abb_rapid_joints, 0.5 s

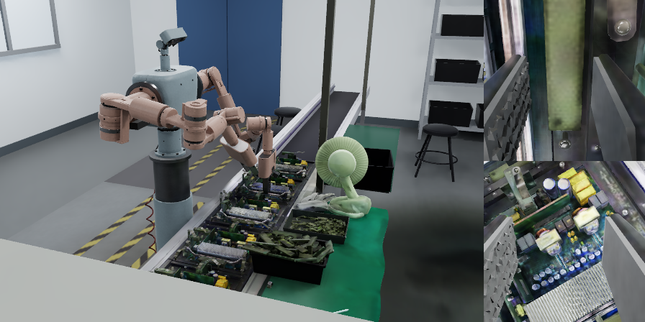R joints -8 79 4 -101 70 60 34, 374 6 203, 21 54 -81, 87 -49 -10, 39. L joints -114 -91 144 -104 -21 118 -63, 380 213 30, 0 0 -100, 1 -100 0, 27. Camera 946 -1677 893, -32 88 -34, 94 34 0
T_ROB_R: MoveAbsJ [-7.8,79.0,3.9,-100.6,69.5,60.3,33.7], vmax, fine, tool0;
T_ROB_R: g_MoveTo 38.9;
T_ROB_L: MoveAbsJ [-113.9,-91.0,144.2,-104.3,-21.4,118.0,-62.8], vmax, fine, tool0;
T_ROB_L: g_MoveTo 27.1;

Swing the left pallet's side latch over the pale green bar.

T_ROB_R: g_MoveTo 40.1;
T_ROB_L: MoveAbsJ [-117.4,-93.1,141.7,-103.8,-22.9,121.3,-62.1], vmax, fine, tool0;
T_ROB_L: g_MoveTo 27.4;
